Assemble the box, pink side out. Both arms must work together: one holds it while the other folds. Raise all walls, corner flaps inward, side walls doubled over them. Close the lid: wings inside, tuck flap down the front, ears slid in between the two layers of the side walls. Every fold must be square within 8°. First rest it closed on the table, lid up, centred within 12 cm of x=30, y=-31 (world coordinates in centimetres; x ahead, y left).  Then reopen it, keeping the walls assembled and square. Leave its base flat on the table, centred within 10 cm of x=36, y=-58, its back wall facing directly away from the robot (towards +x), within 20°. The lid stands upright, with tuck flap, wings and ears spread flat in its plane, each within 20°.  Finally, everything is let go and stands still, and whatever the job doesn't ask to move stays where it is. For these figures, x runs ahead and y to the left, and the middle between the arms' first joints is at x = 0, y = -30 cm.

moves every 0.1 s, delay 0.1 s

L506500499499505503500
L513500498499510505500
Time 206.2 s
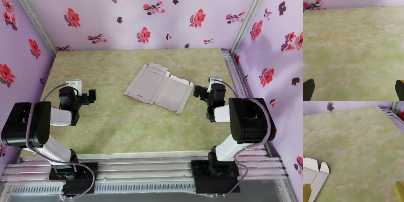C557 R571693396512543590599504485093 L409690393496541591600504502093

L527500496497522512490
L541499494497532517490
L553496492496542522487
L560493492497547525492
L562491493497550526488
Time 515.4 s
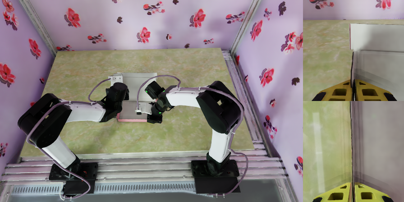C557 R494709355459591500504502600001 L458680393496536593600501504001

L498499495506499500500
L498499493508499500499
L497498492510499500499
L497498493511499500499
L497498493511498501499
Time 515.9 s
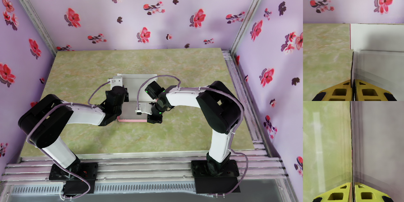C557 R494709354460592499504503600001 L458680390497529596600500503001

L497498493512498501499
L497498493511498500499
L497498493511498500499
L497498494510498500499
L497498494508498500499
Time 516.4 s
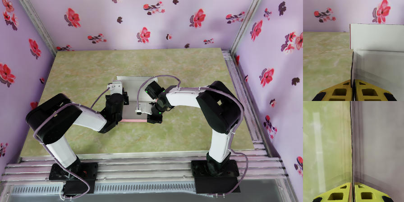C557 R494709354460592499505503600002 L458680388497518598600499503001

L497498496506499501499
L497499497504499501499
R499500500501499500514 L497499498503499501499
R500500500500499500506 L497499498
L497500498
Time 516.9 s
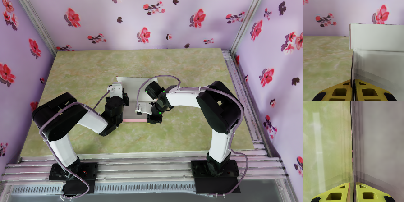C557 R494709354460591499505503600007 L458679387497513599600500503001

L497501498
L497501498
L498501498
hold
hold
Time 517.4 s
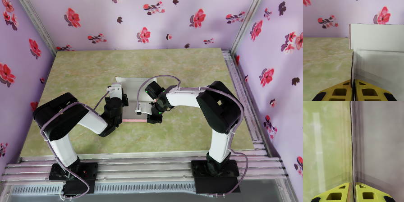C557 R494709354460592499505503600004 L457679387495511599600500505001

hold
hold
hold
hold
R499500500500500500505 L501501500499500500514
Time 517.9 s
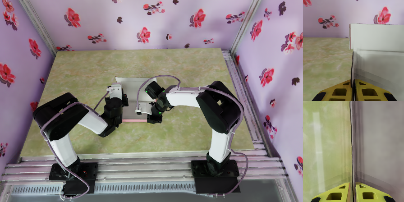C557 R494709355460591499504503600004 L457679387495511599600500505001

R499500499500500500505 L501501500499500500506
hold
hold
hold
hold
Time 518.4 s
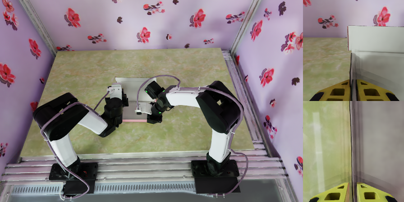C557 R494709355460591499504502600006 L457679387496511599600500504004

hold
L500500501500500500506
L500499501500500499506
hold
hold
L500498501
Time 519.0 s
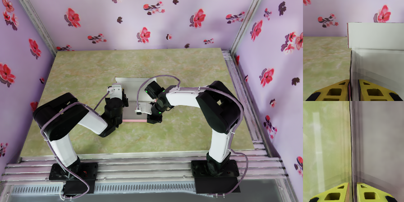C557 R494709355460591499504502600006 L457680386495512599600500505009

L500498501
L501498501501500499516
L501498501501500500516
L501498501501500500508
L500498501
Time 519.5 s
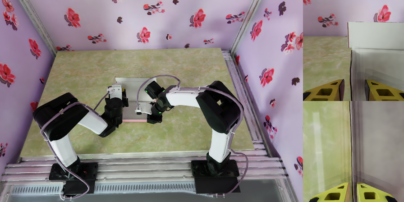C557 R494709355460591499504502600006 L457680386495512599600500505024

L501498501
L501498501
L501498501501500499518
L500498501501500499518
L501498501501500499510
L501498501
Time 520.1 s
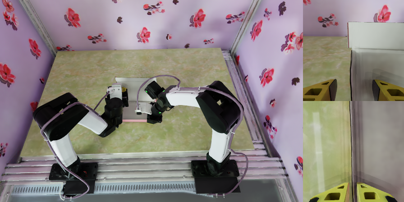C557 R494709355460591499504502600006 L457680386495512599600500505042

hold
hold
L500500497500500500512
L500500495500500500512
L500500489499500501508
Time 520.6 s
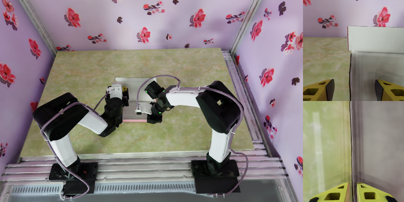C557 R494709355460591499504502600006 L458679387496511599600499505053

L500499483
L499499477
L495499474
L493499475
L492500477
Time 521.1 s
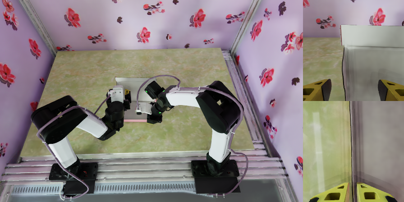C557 R494709355460591499504502600006 L460678381498510599600499503054

L491503482498498501500
L491505486498498502500
L491506490497498502500
L492505492498498502500
L492505493498499502500
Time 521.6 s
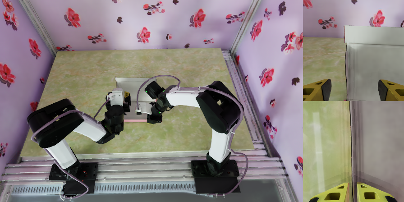C557 R494709355460591499504502600006 L460677377496509600600498504054

L492505493497499502500
L493505493497499502500
L493505493498499502500
L494505495498499502500
L496505497
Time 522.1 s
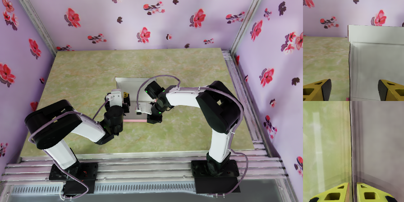C557 R494709355460591499504502600006 L459677376496510599600498505054

L498502499
hold
hold
hold
hold
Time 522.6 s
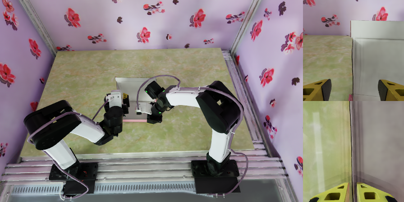C557 R494709355460591499504502600006 L458678376495511599600500505054

hold
L500496500496502500500
L500491499493503500500
L500481499484506500500
L504477500476509501500
L505475502468512502495
L504482499461514504495
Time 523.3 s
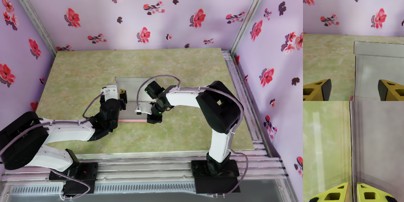C557 R494709355460591499504503600007 L457663376500522598600494502053

L501498496455515507494
L500507493451515507500
L499510494451514504500
L500512497450512502500
L501516499452511500500
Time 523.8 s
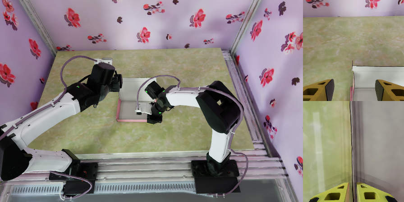C557 R494709355460592499504503600007 L455651382508558581600495494048

L502515499455510498500
L502518499460509495500
L503519501464508493500
R500500501500500500494 L504522504468507492500
R500500501500500500494 L505522507471507491500
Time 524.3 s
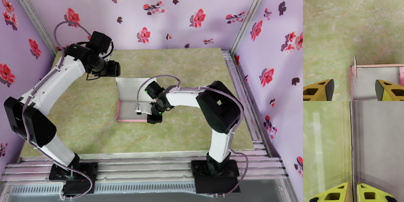C557 R494709354460592499504503600004 L453653389513587548599488494048

L506521509474506491500
L506519511476506490500
L506515507479505491500
L505513503482505491500
L505510496486505493500
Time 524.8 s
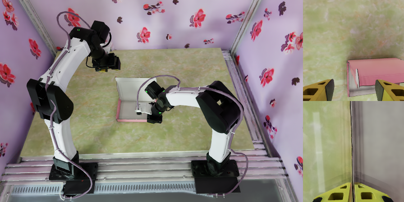C557 R494709354460592499504503600001 L453658398521594526598480497048

L506508494490504495500
L506506494493504496500
L506506497494503496500
L506506499495503496500
L506506500496503496500
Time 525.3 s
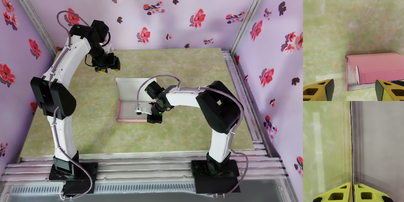C557 R494709354460592499504503600001 L453659397523595519597477497048

L504506500496503497500
L502505499497502498500
hold
hold
hold
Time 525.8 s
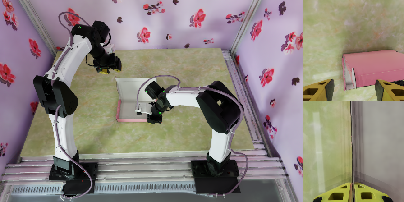C557 R494709354460592499504503600001 L454661397527595515596474495048

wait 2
L499501500
L499503500
L499508500
L499513499
L499517499
L499513502503500499500
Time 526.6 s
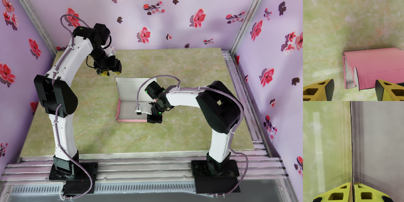C557 R494709354460592499504503600001 L454665396526596511597475496048

L500507505506500499500
L501501506507500498500
L501494505508501498500
L501490505508501498500
L498487504507500498500
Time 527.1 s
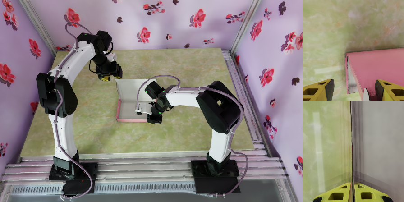C557 R494709355460592499504503600001 L454672396525596509597475496048

L495487503507500498500
L492487502506500498500
L490488501506500498500
L490487501506501498500
L490488500505501499500
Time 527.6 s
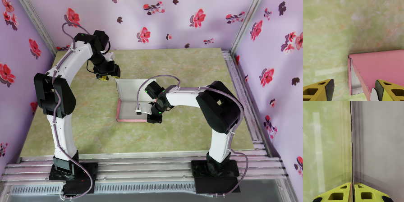C557 R494709355460592499504503600001 L451672396525596510597475497048

L490488500505501499500
L490489498505501499500
L491489495505501499500
L493489494505501499500
L495488495505501499500
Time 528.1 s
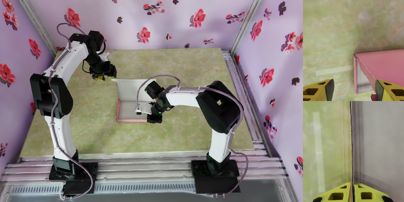C557 R494709355460592499504503600001 L446672396525596510597475497048

L497488497506501498500
L499489496505500498500
L500489495505500499500
L501489494505500499500
L501489492505500499500
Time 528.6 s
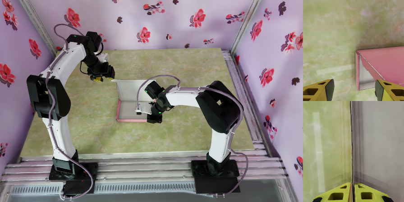C557 R494709355460592499504503600001 L445672394525596510597475496048

L502490491505500499500
L503490491506500499500
L504490492506500499500
L504490492505500499500
L505490495505500499500
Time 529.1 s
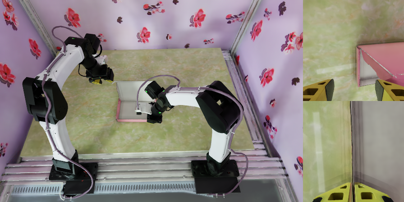C557 R494709355460592499504503600001 L444671390525596510597475496048

L505491496505500499500
L505490497505500499500
L504489498505500499500
L502484498505500499500
L501479498505500499500
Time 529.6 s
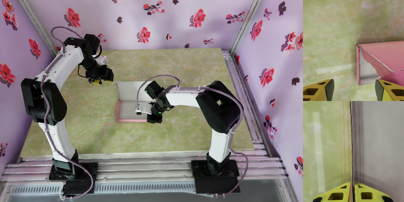C557 R494709355460592499504503600001 L444671389526596510597475496048

L500472498505500499500
L500464499505500499500
L503464498505500501500
L504469495504499503500
L509479493503498507500
L513486493503497512500
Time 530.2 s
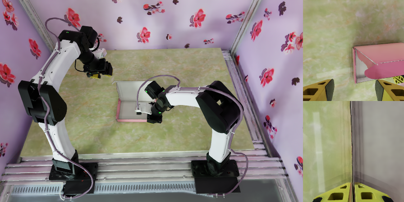C557 R494709355460592499504503600001 L445661390526595516596474494048

L516490494504496516505
L515494497505494519505
L509499500504492519506
L504502503504491518500
L497502503503492514500
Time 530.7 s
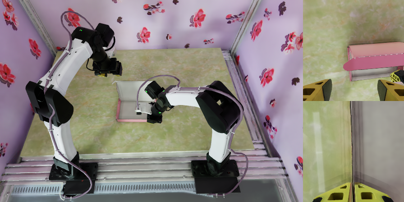C557 R494709355460592499504503600001 L456657388512597520599489493054

L493501503503493510500
L491499503503494507500
L493499503503496506500
L494499503503497505500
L495499502502497505500
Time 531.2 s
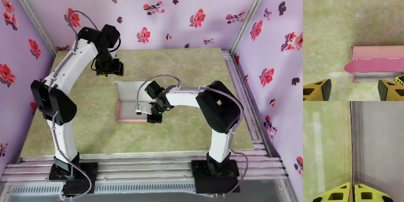C557 R494709355460592499504503600001 L455658388505598521600495497054

L497499501502497504500
L498499501501498503500
hold
hold
hold
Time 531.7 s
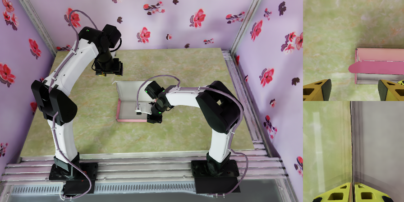C557 R494709355460592499504503600002 L454657389501597523600499499054

hold
hold
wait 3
L502500500500506499500
L503501500501511499500
L505501500501524498500
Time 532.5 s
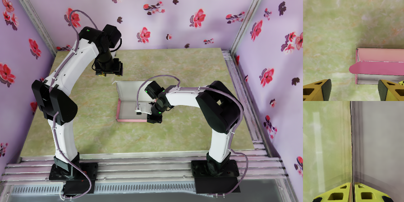C557 R494709355460592499504503600002 L454657389501597523600500497054

L507503499501535497500
L510502499502545495505
L511499501504550493505
L512494502506553491505
L514491501507555490500
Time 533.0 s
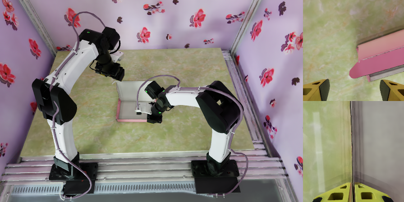C557 R494709355460592499504503600002 L455661388508598517591500458059

L516490500507557490500
L516491499506558490500
L516492499506558490500
L516496499504557490500
L514502495501552492505
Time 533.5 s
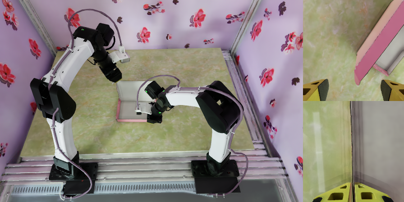C557 R494709355460592499504503600002 L458659390524596513547501412061

L512503492499546493505
L509501490499534493500
L507498489498523493500
L505497490498514494500
L505497493497508494500
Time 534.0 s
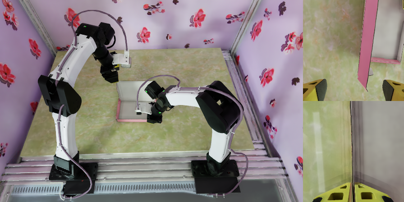C557 R494709355460592499504503600002 L460660390529596503504502400065

L504499494497505494500
L504500494496504494500
L504500494496503495500
L504500495497502496500
L504500496498501497500
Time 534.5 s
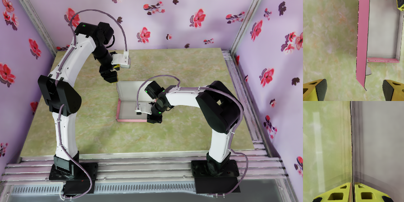C557 R494709355460592499504503600002 L460660389531595501500501400065

L503500498
L501500498
hold
hold
hold
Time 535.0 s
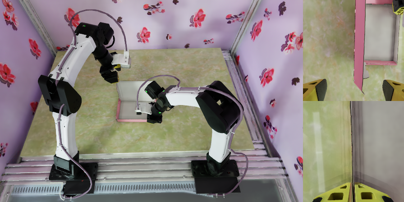C557 R494709355460592499504503600002 L461660388533594499499500400065

L500503499
L501504500
L503507501
L506507503502500499500
L508509504503500499500
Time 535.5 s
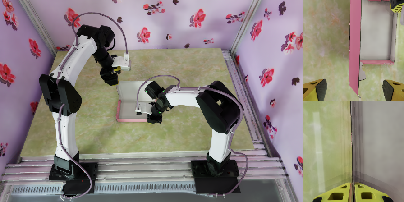C557 R494709355460592499504503600002 L461664387532595495499495400065

L510507505504500498500
L511508505505499498496
L512506505505499498500
L512501505506499498500
L512495506507499497500
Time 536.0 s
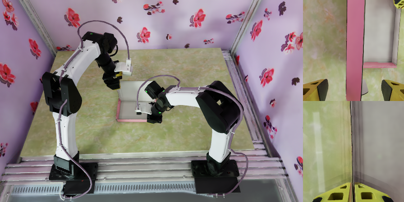C557 R494709355460592499504503600002 L462672387531595491499491400062

L509491505507499497500
L508489504506499498500
L507486504506499498500
L507485503506499498500
L507485503506500498500
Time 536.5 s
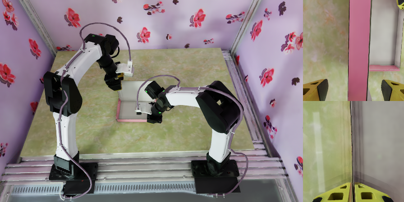C557 R494709355460592499504503600002 L463674387531595492499492400062

L506485503506500498488
L505486503506500498488
L503488503505499498494
L502493503503499499500
L501499502
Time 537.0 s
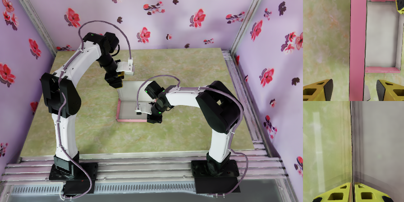C557 R494709355460592499504503600002 L464670387533594497499497400051

L500503502
L500503502500500500486
L500503501500500500486
L500503501500500500492
L500503500
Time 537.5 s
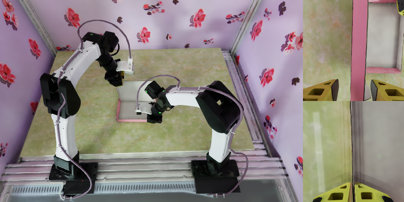C557 R494709355460592499504503600002 L464669388533594498500498400037

L499503500
L499503499
L499503499499500501485
L499503499499500501485
L499503499499500501492
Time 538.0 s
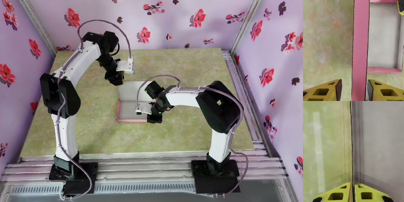C557 R494709355460592499504503600002 L465669388534594498500498400027

L499503499
L499503499
L499502500
L499502500499500501486
L500502500499500500486
L500502500499500500493
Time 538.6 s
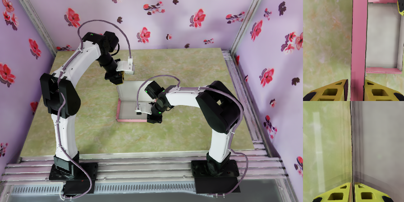C557 R494709355460592499504503600002 L464670388534594498500498400012

hold
hold
hold
hold
hold
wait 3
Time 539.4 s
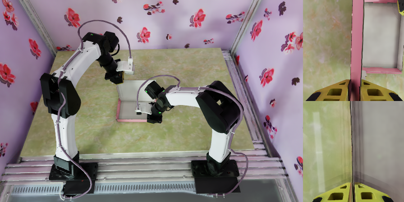C557 R494709355460592499504503600002 L465670388533594498500498400009

L500500500500500500491
L500500500500500500491
L500500499
hold
hold
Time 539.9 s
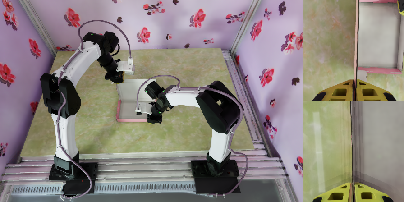C557 R494709355460592499504503600002 L465670388533594498500498400001

L499500500500500500514
L500500500500500500506
hold
hold
hold
hold
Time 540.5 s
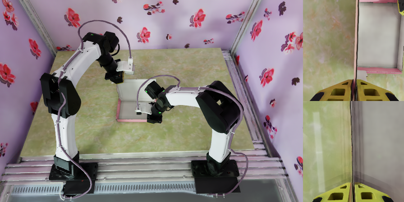C557 R494709355460592499504503600002 L465670388533594498500498400004

hold
L500500500500500500509
L500500500500500500509
L500500500500500500506
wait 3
L500500500500500500518
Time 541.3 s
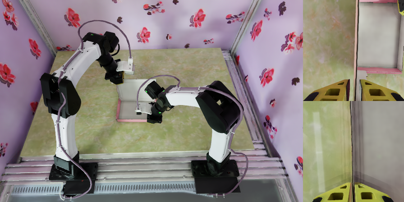C557 R494709355460592499504503600002 L465670388533594498500498400012

L500500500500500500518
L500500500500500500509
L500500500
hold
L499500500
L499498500500500500516
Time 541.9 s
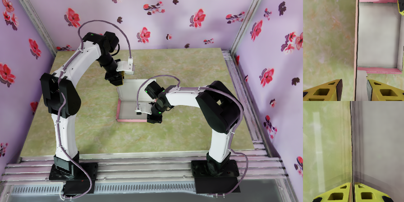C557 R494709355460592499504503600002 L465670388533594498500498400029

L499497500500500500516
L497492499500501500513
L496487499500501500506
L494480499
L492476500
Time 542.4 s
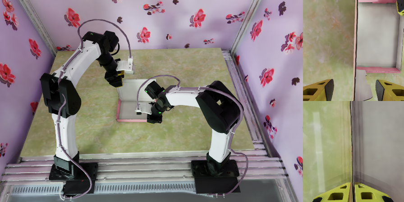C557 R494709355460592499504503600002 L465668388533594497500497400049

L490476499
L489478497
L489485495498497501500
L490489494497493501500
L490493494497481502500
